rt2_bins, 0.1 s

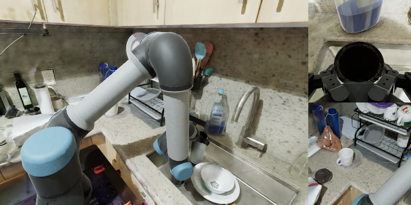R 651 -82 161, 74 0 -67, -1 -100 0, 77. Camera -14 -401 700, 62 66 -42, 73 -68 3

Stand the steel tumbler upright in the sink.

0 128 128 128 128 128 128 0
